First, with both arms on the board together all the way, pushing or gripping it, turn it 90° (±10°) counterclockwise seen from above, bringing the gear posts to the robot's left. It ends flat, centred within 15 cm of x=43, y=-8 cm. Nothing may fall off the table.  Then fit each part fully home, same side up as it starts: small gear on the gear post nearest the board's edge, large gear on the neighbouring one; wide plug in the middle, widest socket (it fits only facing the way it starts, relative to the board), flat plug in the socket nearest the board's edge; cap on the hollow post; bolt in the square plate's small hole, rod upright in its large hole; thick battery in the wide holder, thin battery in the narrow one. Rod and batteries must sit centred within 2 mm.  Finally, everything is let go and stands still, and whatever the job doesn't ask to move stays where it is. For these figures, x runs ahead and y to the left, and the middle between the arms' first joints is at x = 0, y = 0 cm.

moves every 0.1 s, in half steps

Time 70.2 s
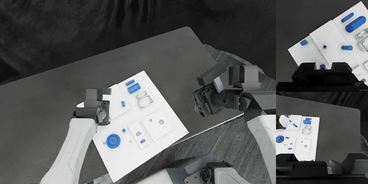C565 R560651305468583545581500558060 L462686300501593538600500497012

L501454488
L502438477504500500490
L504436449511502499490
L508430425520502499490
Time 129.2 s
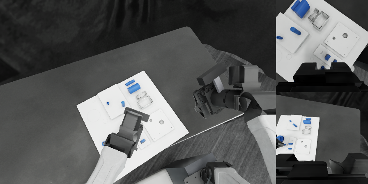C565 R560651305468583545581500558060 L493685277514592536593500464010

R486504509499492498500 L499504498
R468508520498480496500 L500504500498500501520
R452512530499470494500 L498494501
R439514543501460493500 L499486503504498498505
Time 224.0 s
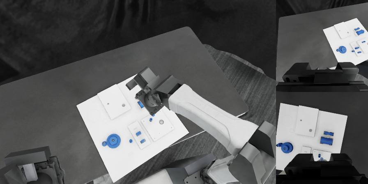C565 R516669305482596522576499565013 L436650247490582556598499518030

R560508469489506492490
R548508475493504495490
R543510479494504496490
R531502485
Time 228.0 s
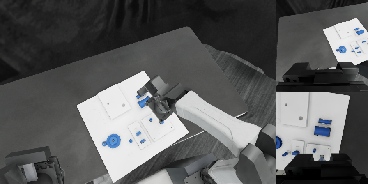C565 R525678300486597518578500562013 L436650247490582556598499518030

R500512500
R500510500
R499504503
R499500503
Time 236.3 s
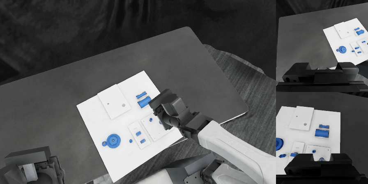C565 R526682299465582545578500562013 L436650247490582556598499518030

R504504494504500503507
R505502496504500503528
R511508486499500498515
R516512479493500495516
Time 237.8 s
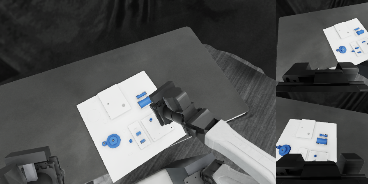C565 R524669304460576551579500562041 L436650247490582556598499518030

R580470477485502487500
R594472479485502487500
R591474476485498487500
R587472473483496488500
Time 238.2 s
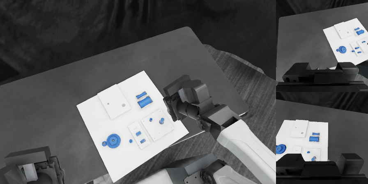C565 R536663306464577552582499557041 L436650247490582556598499518030

R582468472484492490500
R584466471484492490500
R564474467485492492500
R553478463483490493500
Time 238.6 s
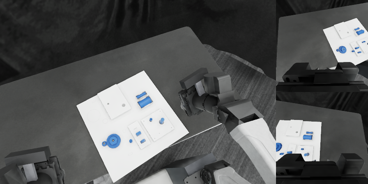C565 R548657309467579553584498555041 L436650247490582556598499518030

R544482463482490495500
R543482464482492495500
R540486467484494494500
R530492466482492495500
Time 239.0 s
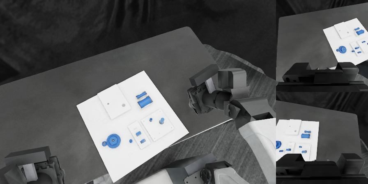C565 R555653309468579552583497555041 L436650247490582556598499518030

R523498465483492497500
R517500467481494498500
R516502468481494498500
R514500469483496497500
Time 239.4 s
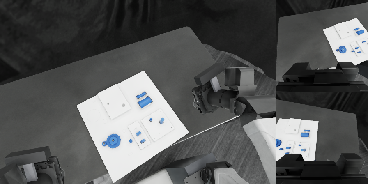C565 R558651309468580551583497556041 L436650247490582556598499518030

R515500471483496497500
R515500471484496499500
R510502471484496499500
R503506470484496499500
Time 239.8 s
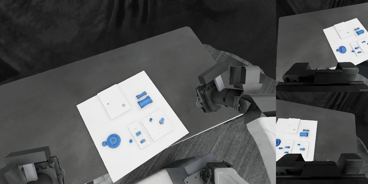C565 R561650309468580551583497556041 L436650247490582556598499518030

R499508470484496499500
R497506470484496499500
R498506472484498499500
R498506472484498499500
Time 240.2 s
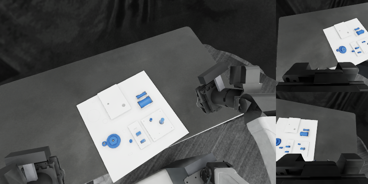C565 R561650308468581550582497557041 L436650247490582556598499518030

R499508474487498500500
R499508476488498499500
R500508482491498500500
R499504489
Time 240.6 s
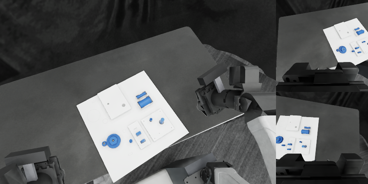C565 R561651305468583545582500557041 L436650247490582556598499518030

hold
hold
hold
R502498504
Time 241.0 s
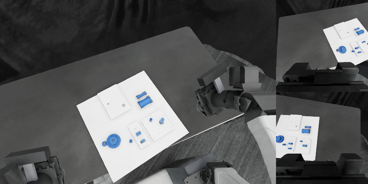C565 R561651305468584544582501558041 L436650247490582556598499518030

hold
hold
hold
hold
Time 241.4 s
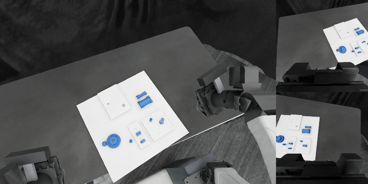C565 R560651305468583544582501558041 L436650247490582556598499518030

hold
hold
hold
hold
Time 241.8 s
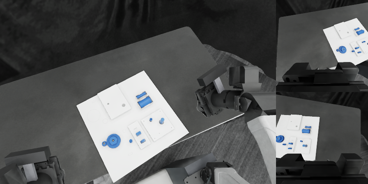C565 R560651305468583544582501558041 L436650247490582556598499518030

hold
hold
hold
hold
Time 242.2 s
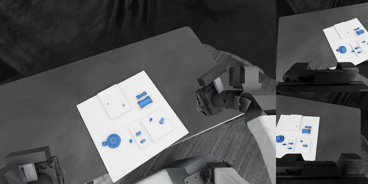C565 R560651305468583544582501558041 L436650247490582556598499518030

done
